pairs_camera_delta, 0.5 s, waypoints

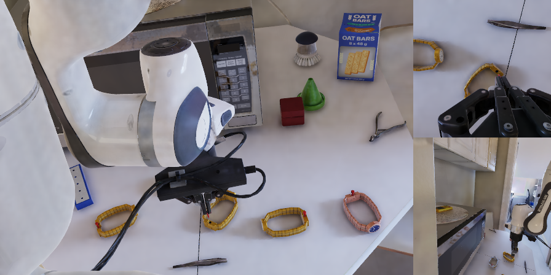R -1 127 820, 15 73 66, -98 21 0, 5. Camera 691, -15 -73 -66

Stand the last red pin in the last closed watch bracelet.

position x=+1 y=+5 z=+6 rotation rx=-0.2 ry=-0.2 rz=-0.2 grip=-4
